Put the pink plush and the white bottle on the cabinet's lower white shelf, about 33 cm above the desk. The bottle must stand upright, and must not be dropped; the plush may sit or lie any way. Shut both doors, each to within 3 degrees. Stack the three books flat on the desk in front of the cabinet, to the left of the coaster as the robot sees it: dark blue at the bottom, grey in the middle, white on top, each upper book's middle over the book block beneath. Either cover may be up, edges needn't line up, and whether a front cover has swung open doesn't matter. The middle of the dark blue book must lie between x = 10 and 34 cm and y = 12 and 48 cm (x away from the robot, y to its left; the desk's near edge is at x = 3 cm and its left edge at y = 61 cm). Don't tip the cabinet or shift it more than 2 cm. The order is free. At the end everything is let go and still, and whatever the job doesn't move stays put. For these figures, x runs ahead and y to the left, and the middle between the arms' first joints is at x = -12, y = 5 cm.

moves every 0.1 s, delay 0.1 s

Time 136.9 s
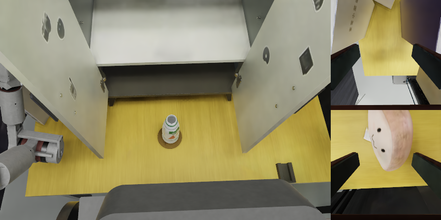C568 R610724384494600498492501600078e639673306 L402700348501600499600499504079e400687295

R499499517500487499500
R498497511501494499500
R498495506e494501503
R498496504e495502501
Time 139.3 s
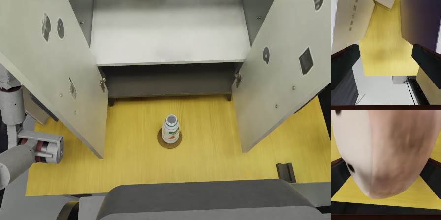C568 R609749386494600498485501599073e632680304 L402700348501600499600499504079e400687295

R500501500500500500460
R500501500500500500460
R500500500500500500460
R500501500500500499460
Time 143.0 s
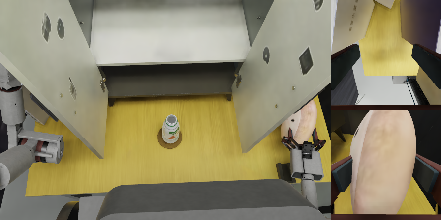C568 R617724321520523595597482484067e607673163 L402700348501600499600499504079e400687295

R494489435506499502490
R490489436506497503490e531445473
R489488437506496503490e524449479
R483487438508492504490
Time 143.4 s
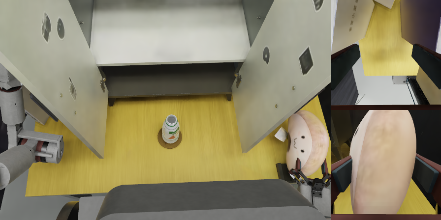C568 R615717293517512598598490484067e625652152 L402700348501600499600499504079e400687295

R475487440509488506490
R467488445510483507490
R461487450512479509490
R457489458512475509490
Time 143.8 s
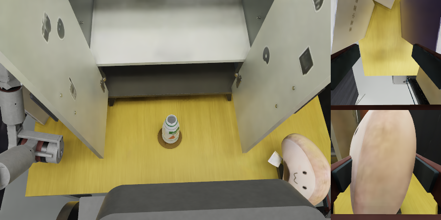C568 R603710269493495600600503507067e640641153 L402700348501600499600499504079e400687295

R456489464511474508490
R451485473512475508490e520517517
R445483481512476509490e512525517
R444480499511482507490
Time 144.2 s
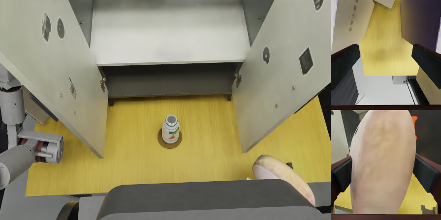C568 R582702255459474588588512545067e650647161 L402700348501600499600499504079e400687295

R445477515509487506490
R449476529506492505490
R455478539504497503490
R458478542503499502490
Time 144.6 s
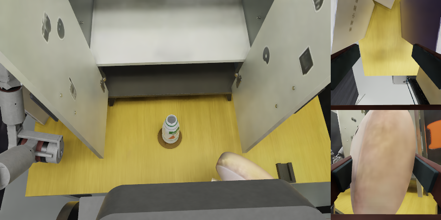C568 R559694266450464579581514557067e647660166 L402700348501600499600499504079e400687295

R458477544503500502490
R458477544503500503490
R458477544503500503490
R458477544503500502490
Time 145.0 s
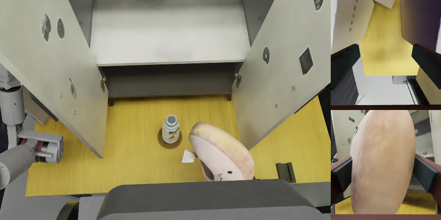C568 R539685284451460577580514558067e636674171 L402700348501600499600499504079e400687295

R458477544503499502490
R458476544503499503490
R458476544502500503490
R459477545
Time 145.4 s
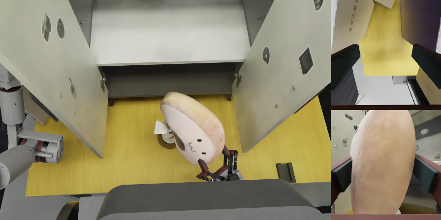C568 R520677303451457576579515559067e621690182 L402700348501600499600499504079e400687295

R461477546502500501490
R463477549501500500490
R465477551499500499490
R468477552498500498490
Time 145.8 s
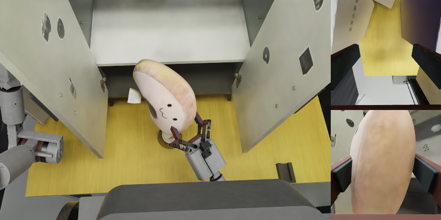C568 R502669323450458576579514559066e604702199 L402700348501600499600499504079e400687295

R471478554497500497490
R474478555495500496490
R477479557494501494490
R480479558493501493490
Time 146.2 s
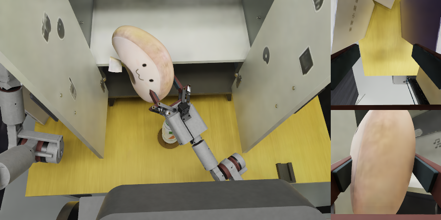C568 R489662347447469579580513558066e590709221 L402700348501600499600499504079e400687295

R482479559492500493490
R483479559492501492490
R483480560492501492490
R487488552491501491490
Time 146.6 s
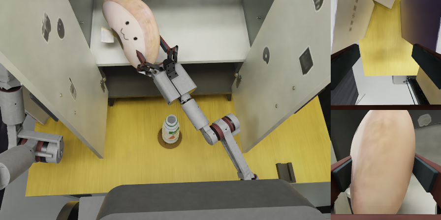C568 R481656373445488583583509556066e577708246 L402700348501600499600499504079e400687295

R491499543489502489490
R495507534488503489490
R498513527488503489490e488485539
R500516519490503490490e500488538
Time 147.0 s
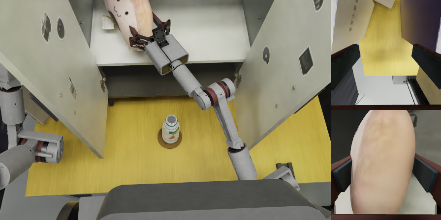C568 R478660388448513585586505552066e567702265 L402700348501600499600499504079e400687295

R501513514492503491490
R500507507496501495490
R499499502e504499507
Re505500505
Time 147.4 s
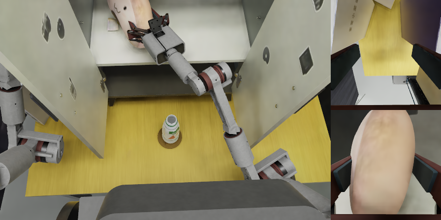C568 R478662391451521585587502549066e566699274 L402700348501600499600499504079e400687295

hold
hold
hold
R500501500500500500514
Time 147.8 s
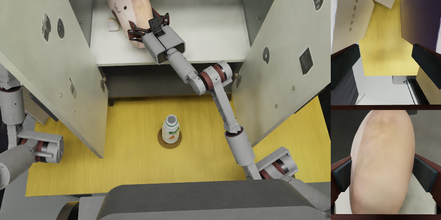C568 R478662391451521585587501549066e566699275 L402700348501600499600499504079e400687295

R500500500500500500513
R500500500500500500512
hold
hold
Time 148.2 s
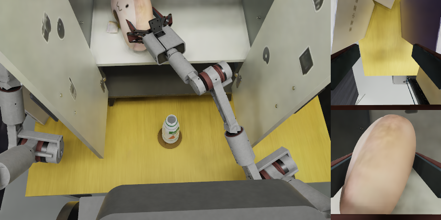C568 R478662392452522585587500549077e567699274 L402700348501600499600499504079e400687295

hold
hold
R505501489504500500500
R511503479508500500500
R517509469509501500500e534520470
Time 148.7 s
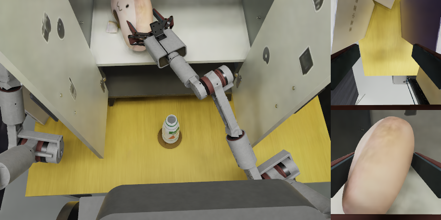C568 R480663387452516586587498549077e571702268 L402700348501600499600499504079e400687295

R520512461510501501500e538521460
R521516458509502501500
R524526458506503501500
R524533456503504503500
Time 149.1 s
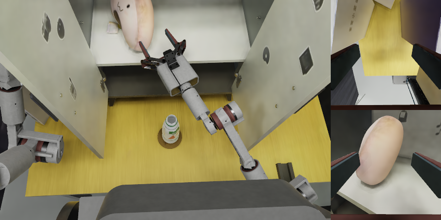C568 R490668371454502589589493546077e583709246 L402700348501600499600499504079e400687295

R524538455500506505500
R523542455497505505500
R522543456496504504500e497483418
R519541455497502504500
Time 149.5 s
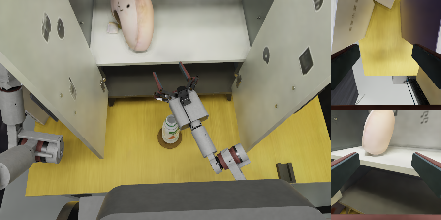C568 R501684352461500592592500539077e587707213 L402700348501600499600499504079e400687295

R516541452498499503500
R512540449499494501500e525478446
R510539449499491500500
R509541451500491499500
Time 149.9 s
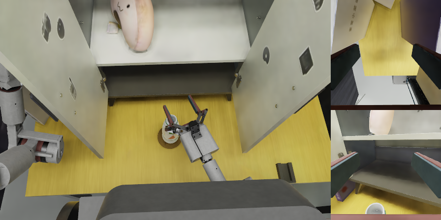C568 R507698331454499589589503546077e595698189 L402700348501600499600499504079e400687295

R508544454501490499500
R509552463500492498500
R510556471500494497500
R510555481499497498500
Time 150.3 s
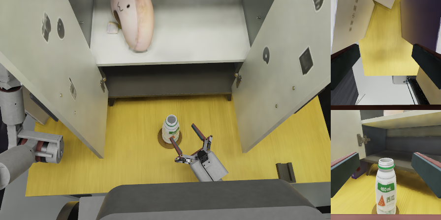C568 R511718315443498582582501557077e604693181 L402700348501600499600499504079e400687295

R509551488499498498500
R507538494
R505526496
R502513499
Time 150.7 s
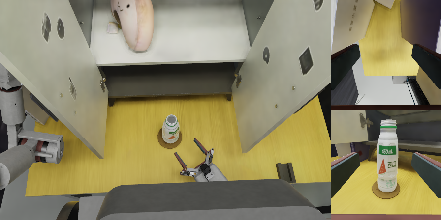C568 R514735311442500581581500558077e604692180 L402700348501600499600499504079e400687295

R500503500
hold
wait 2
R494503511499500500500
R489506521
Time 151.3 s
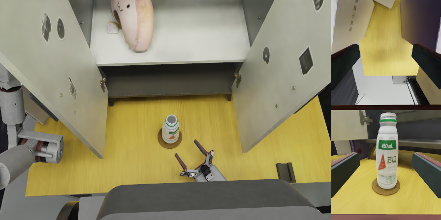C568 R514737313442501582582500558077e602694183 L402700348501600499600499504079e400687295

R484505527
R481505531
R483503529
R485501525
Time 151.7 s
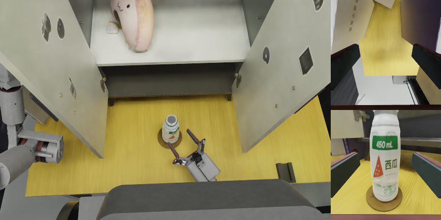C568 R506740324442501582582500558077e597700192 L402700348501600499600499504079e400687295

R487500520
R488500517
R493500510500500500460
R498499503500500500460
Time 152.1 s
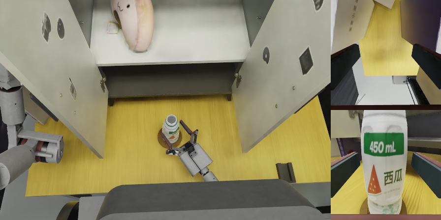C568 R501740331442501582582500558069e594703198 L402700348501600499600499504079e400687295

R500499500500500500460
R500500500500500500460
R500500500500500500460
R500500500500500500460
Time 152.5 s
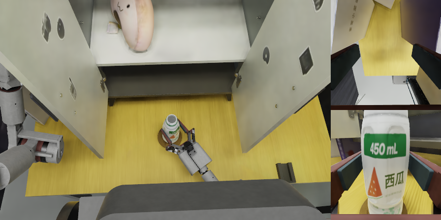C568 R501740331442501582582500558062e594703199 L402700348501600499600499504079e400687295

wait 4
R500487500
R500474500
R500459502501500501490
R500450504501501502490
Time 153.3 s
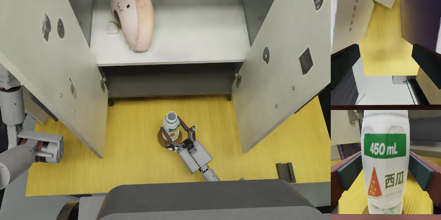C568 R502730332443501582582501557062e597703198 L402700348501600499600499504079e400687295

R500442506503502503490
R499436508504502505490
R500436511503503505490
R500434512503504504490
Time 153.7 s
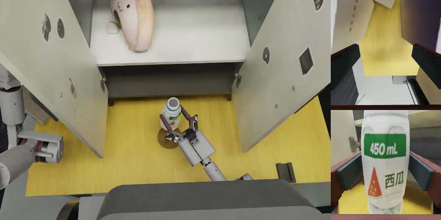C568 R501704336446495584584504554062e600704200 L402700348501600499600499504079e400687295

R500434514504504504490
R500436516504504504490
R500437519504504503490
R499437520504504503490
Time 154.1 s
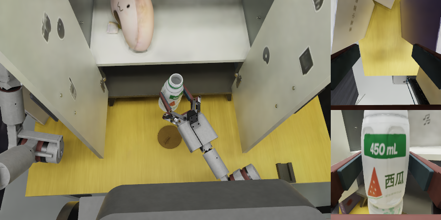C568 R501677343452488587587506549062e597707209 L402700348501600499600499504079e400687295

R500437522504505503490e472506532
R500437523503505503490e465503533
R505449532500508501490
R509463541498510498490
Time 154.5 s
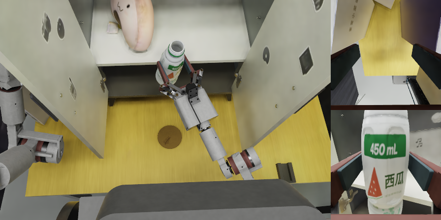C568 R501652354461485591591507541062e584709224 L402700348501600499600499504079e400687295

R512485544495510497490
R516504545493511495490
R515511542493511495490
R514513538493509496490e488495536
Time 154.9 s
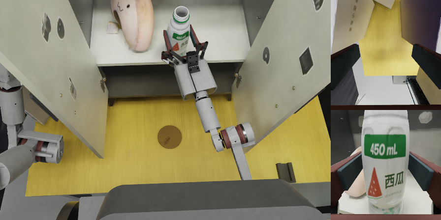C568 R507652374475496597597502525062e571707237 L402700348501600499600499504079e400687295

R508514524495505497490e506501532
R504511513498503498490
R502511506
R500510501e515504508
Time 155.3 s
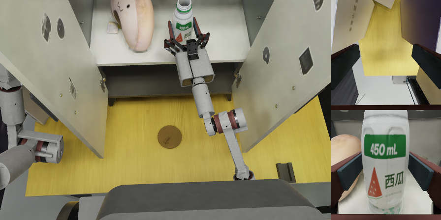C568 R509658381481502598598500519062e569707245 L402700348501600499600499504079e400687295

R500506500e515504509
hold
hold
hold
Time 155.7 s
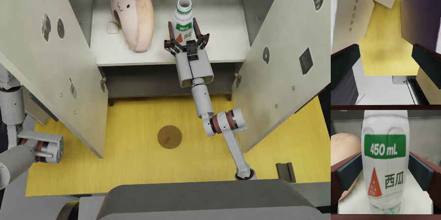C568 R510658381481501598598500519062e572707247 L402700348501600499600499504079e400686295

R500501500500500499517 L501497501500507500500
R500501500500500499517 L502495502500514499500
R502503488503500500515 L502493503501521499489
R504505475506499501506e525508480 L503491503501526499489
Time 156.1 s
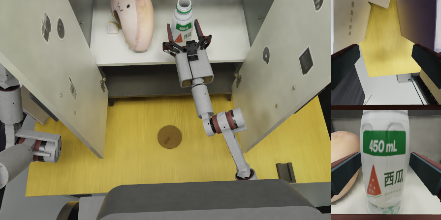C568 R510659380482499598598500518077e576708244 L403698348502600499599498484076e397685296

R505511463507496501500e541510470 L503490502501527499485
R506514456508493501500 L502490503501527499492
R506519448509487504500 L502490503501528499489
R505522442510481506500 L502490503502528498493
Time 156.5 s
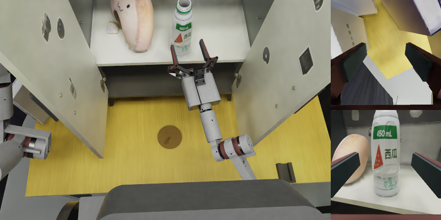C568 R513663361470485594595503531077e591709226 L405694349503600499582497443060e391682298

R509524444507482505500 L503491501502527497488e490493504
R511523446505485504500 L504492500501527497492e492494503
R519521447503491503482e477462407 L505494498502527495488
R525523445500495502482 L505495496503527494492
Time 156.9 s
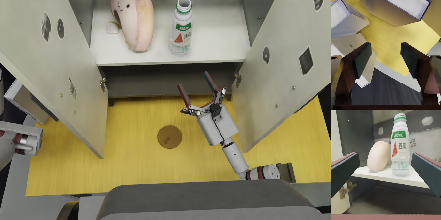C568 R518670337450472582585506553074e603700196 L407690350509600500550496414046e385679299

R529521446499499502469 L505496494503526492487
R530518445499500501481 L507498491502526490491
R530518444499500501472e508451448 L507500489502525489487
R529518442499500500482e514451455 L508501487502524488492
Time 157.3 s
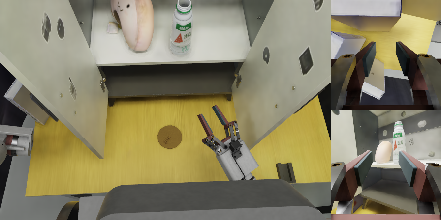C568 R531676313450470581583508555036e600680167 L410689346523597498510496401031e380679296

R533518446499500500472 L508503485502523486487
R537517450499500500482 L509504484501523484492
R547519460499500500483 L510504481499522483487e502511489
R554516469501500500494e537479490 L511503478499521482491e506511489
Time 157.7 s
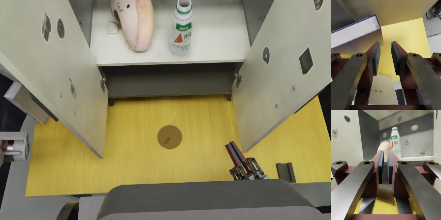C568 R548683292450470581583509555000e608664155 L414690339543590489473501404016e378683291

R559514483502500498500e545491500 L515501471496518480485
R562513495 L519500465492516479490
R552512514502499499500 L520497462488511479500
R543511530503500499500 L522495458484507480500
